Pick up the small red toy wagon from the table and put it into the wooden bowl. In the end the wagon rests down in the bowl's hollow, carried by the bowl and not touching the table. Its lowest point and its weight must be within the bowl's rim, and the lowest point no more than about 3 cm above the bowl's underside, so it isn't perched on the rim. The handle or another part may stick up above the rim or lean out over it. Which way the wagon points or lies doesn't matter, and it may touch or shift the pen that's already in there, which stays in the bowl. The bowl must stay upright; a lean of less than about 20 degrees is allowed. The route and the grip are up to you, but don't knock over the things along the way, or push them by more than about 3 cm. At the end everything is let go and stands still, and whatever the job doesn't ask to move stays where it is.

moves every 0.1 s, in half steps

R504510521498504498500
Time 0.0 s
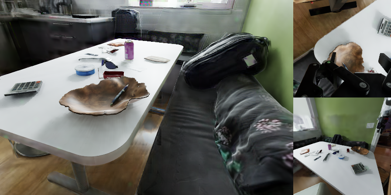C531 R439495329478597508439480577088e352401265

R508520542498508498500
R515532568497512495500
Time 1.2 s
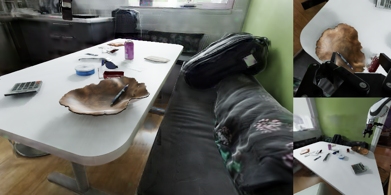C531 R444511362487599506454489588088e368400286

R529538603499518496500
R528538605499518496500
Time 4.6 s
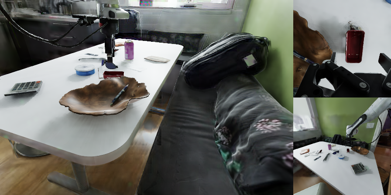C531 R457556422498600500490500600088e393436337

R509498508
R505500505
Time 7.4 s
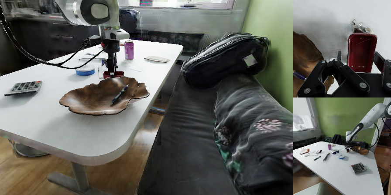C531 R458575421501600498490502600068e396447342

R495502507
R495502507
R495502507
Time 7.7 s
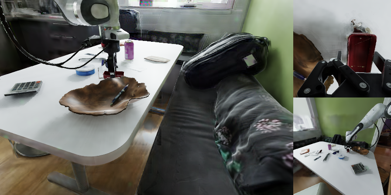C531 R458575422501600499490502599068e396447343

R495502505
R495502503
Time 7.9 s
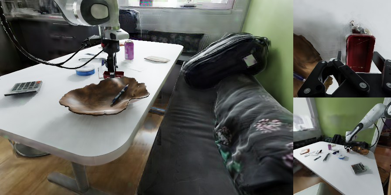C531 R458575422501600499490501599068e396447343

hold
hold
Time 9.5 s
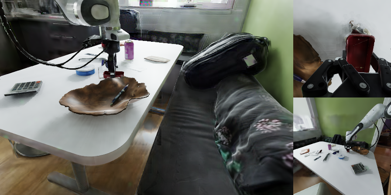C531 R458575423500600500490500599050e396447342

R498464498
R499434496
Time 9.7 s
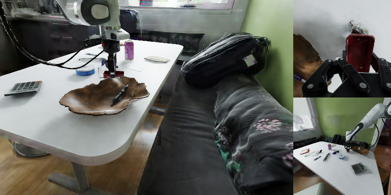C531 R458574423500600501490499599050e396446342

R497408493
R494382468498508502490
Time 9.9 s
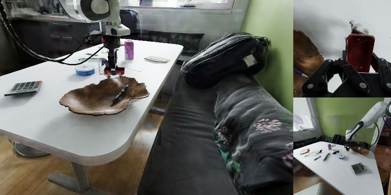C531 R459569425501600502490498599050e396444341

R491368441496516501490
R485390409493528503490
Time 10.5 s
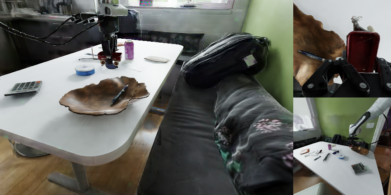C531 R459553409500600500508500600049e391428331

R474488385498538500490
R475488385500538500490
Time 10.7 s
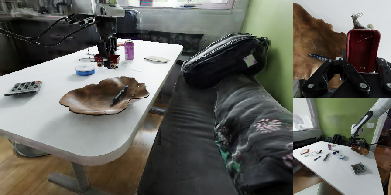C531 R459554401500600500517500599049e390425328

R475484387500540500490
R476482391500538500490
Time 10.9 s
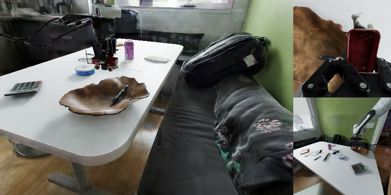C531 R459554393500600499525501597049e389422325

R476484391500538500490
R474484393500538498490
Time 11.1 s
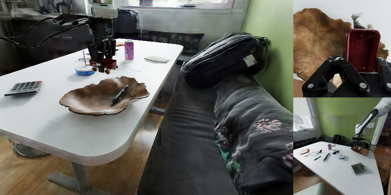C531 R459554386500600499533501594049e388419322

R476486395502538498490
R475500399502540498490
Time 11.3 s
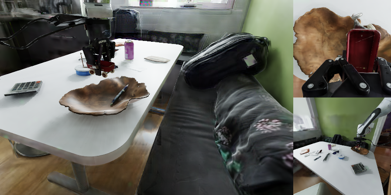C531 R458554379500600499541501591049e386416320

R475512410502540500490
R477518420502538500490
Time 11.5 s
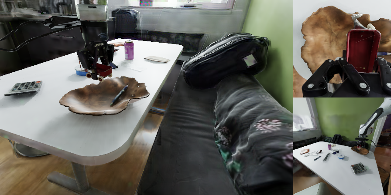C531 R457555372500600499550501587049e386415318

R480512447502528500490
R483516464502522500490
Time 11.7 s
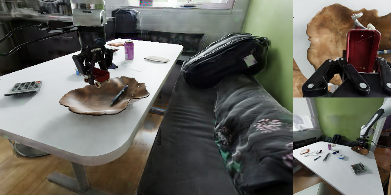C531 R457558368500600499555501584049e386415317

R486516477502520498490
R489518482500520498490
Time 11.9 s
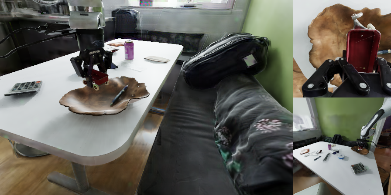C531 R456559367500600500558500582049e386415317

R493520484500518498490
R494520487500516500490
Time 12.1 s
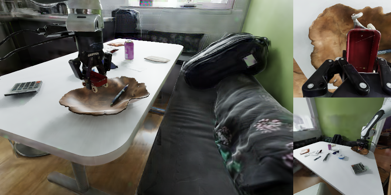C531 R455561366500600500560500580049e386415317

R496522491500512500490
R497522493500508500490
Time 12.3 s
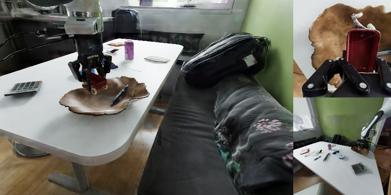C531 R455562365500600500562500579049e386415318

R499522496500506498490
R499522496
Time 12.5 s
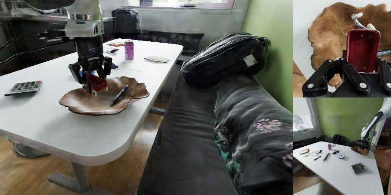C531 R455564365500600500562500578049e387416319

R498516498
R496510499
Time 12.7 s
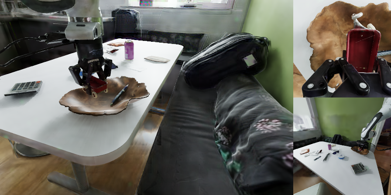C531 R455565365500600500563500578049e387417320

R496504499
hold
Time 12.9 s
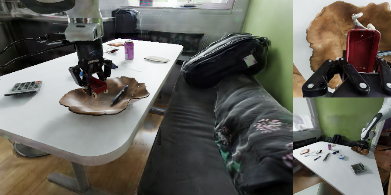C531 R455565365500600499563500578049e387417320

hold
hold
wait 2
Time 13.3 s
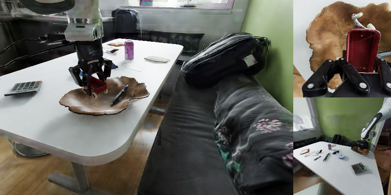C531 R455565365500600500563500578049e387417320

hold
hold
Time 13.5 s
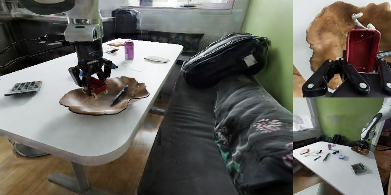C531 R455566364500600500563500577049e388417320

hold
hold
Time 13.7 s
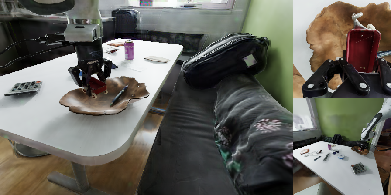C531 R455566364500600500564500577049e388417320

R500504500
R500510500
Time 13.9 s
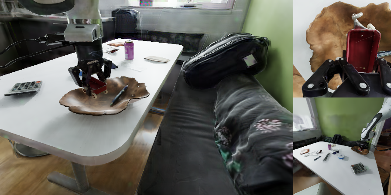C531 R455566365500600500564500577049e388417320

R500512500
R500518500
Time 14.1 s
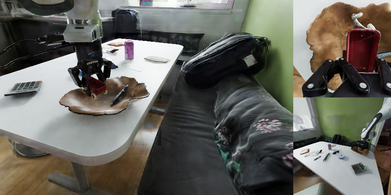C531 R455566365500600500564499577049e388417320

R502522500
R504524501
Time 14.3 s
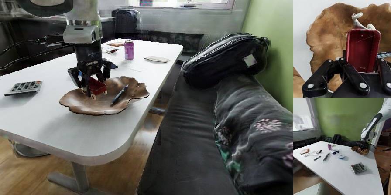C531 R454567365500600501564499577049e388417320

R504526501
R506526501
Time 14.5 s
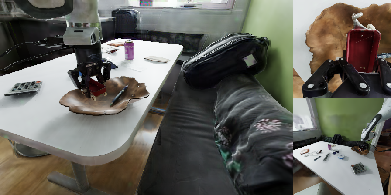C531 R454568364500600500565499576049e388418320

R506526501
R508526502
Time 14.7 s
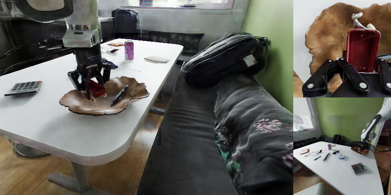C531 R454569364500600500565499576049e389418321

R508524502
R510524502
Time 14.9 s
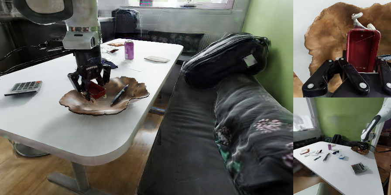C531 R454570364500600500565499576049e389419321

R509524504
R509524504
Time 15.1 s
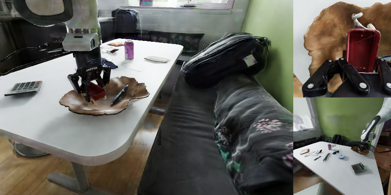C531 R454571364500600500565499576049e390419322

R509526504
R511526504
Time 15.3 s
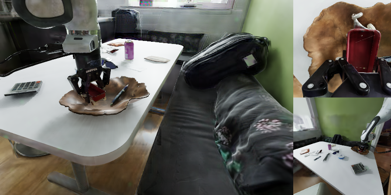C531 R453572364500600500566499575049e390420322

R511526504
R513526507
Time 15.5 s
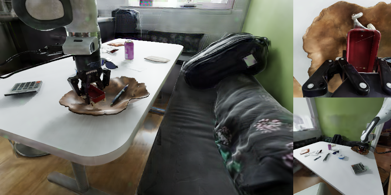C531 R453573364500600500566500575049e390420323

R513522507
R513518507
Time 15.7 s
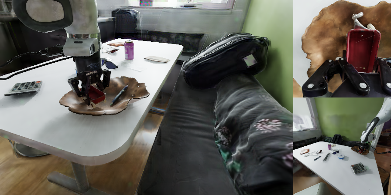C531 R454574364501600500566499575049e391421323

R513514507
R511514508
R511514508
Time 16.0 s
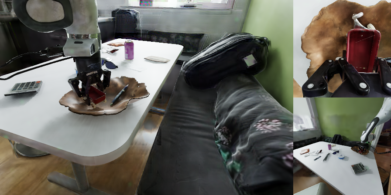C531 R454574364501600500565499576049e391421323

R511514508
R500500500500500500490
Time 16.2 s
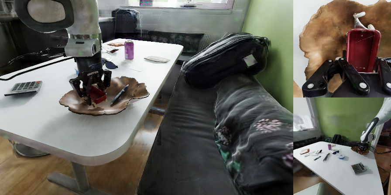C531 R454574364501600501565499576049e391421323

R500500500
R496498497
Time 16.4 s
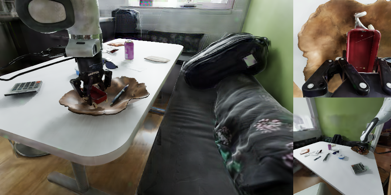C531 R455574364501600501565499576049e391422324

R496498497
R496498497
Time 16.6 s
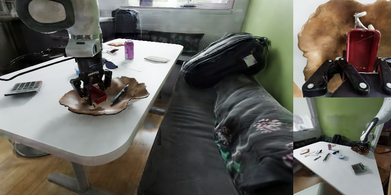C531 R455575364501600501565499576049e391422324

R496498499500500500527
R496496497500500500527
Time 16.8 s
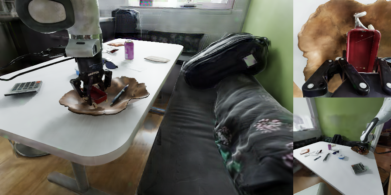C531 R455575364501600501565499576052e391422324

R496494497500498500527
R496490497500498500521
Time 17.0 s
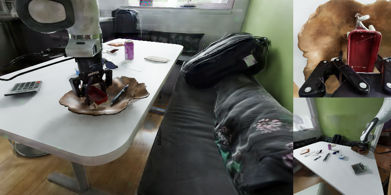C531 R455575364501600501565499576067e391422324

R496474497500498500513
R496458497500500500505
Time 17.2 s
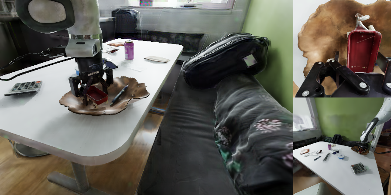C531 R455574364501600501565499576076e391421324

R496426497
R494400497
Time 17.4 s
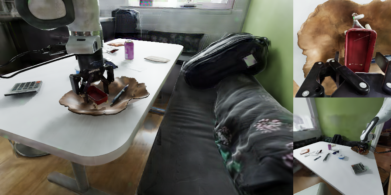C531 R456571365502600502565498576076e390420322

R489376494
R486362489
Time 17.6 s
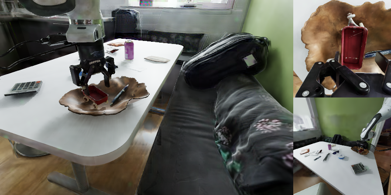C531 R457563366502600502564497577076e387416319

R481368484
R478382479
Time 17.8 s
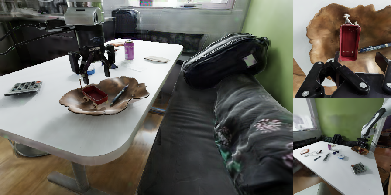C531 R457554367502600502564497577076e384412314

R476412477
R476438477
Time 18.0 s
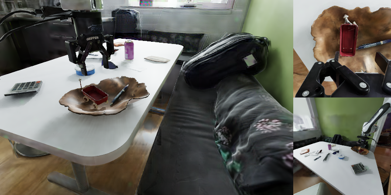C531 R457548367501600503564497577076e382410310

R478464477
R482482478494502501500
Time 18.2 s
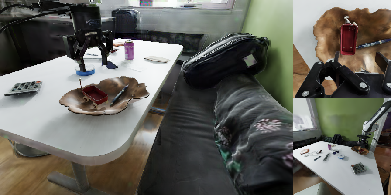C531 R456545367501600503564497577076e381408308

R483490480494502501500
R485492481494502501500
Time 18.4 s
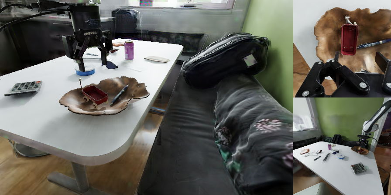C531 R456545366501600503564497577076e381408308

R487490481
R487490481
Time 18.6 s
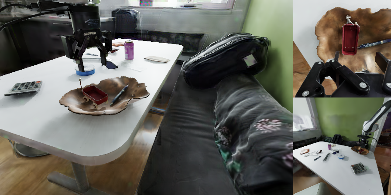C531 R456546366501600501564498577076e381408308

R489490486
R490490490
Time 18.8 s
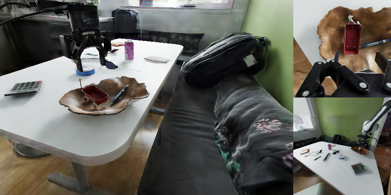C531 R455545365501600500564499576076e380408307

R493492495
R496496497
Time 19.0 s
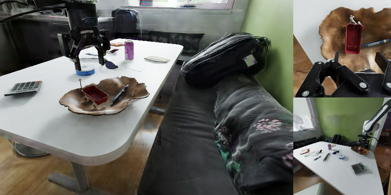C531 R454544364501600500565499576076e380407306

hold
hold
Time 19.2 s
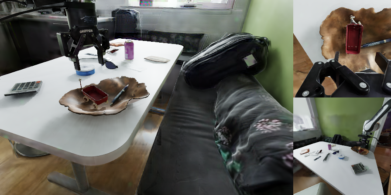C531 R454544364501600500565499576076e379407306

R504504503
R504504503
R504502503
R504502503
R504502503
R504502503
R504502503
R504502503
R504502503
R504502503
R504502503
R504502503
R504502503
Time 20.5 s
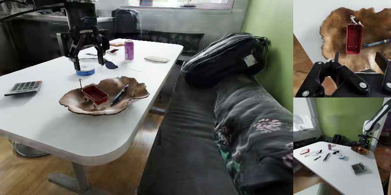C531 R454544364501600500565499576076e379407306

R504502503
hold
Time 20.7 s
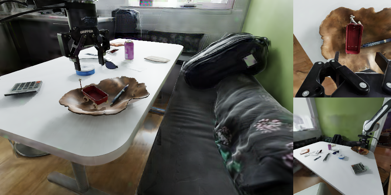C531 R454544364501600500565499576076e379407306

hold
hold
